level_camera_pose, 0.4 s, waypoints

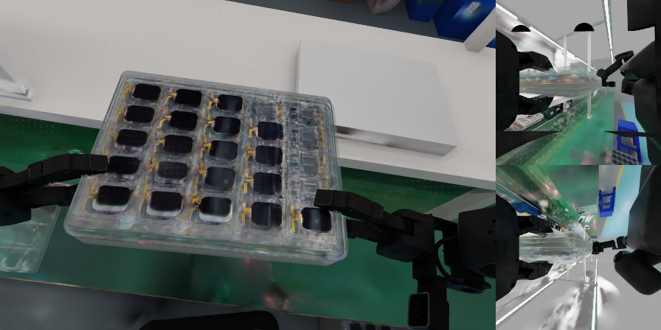R 153 416 154, -95 0 31, 0 -100 1, 58. L -167 416 192, 95 1 31, -1 100 0, 58. Camera 912, 10 88 47, 99 -11 0
R538604288405500531500400501058 L458604298595501531499600500058

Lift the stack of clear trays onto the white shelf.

R534604295405500531500400500017 L454604303595500531500600500017
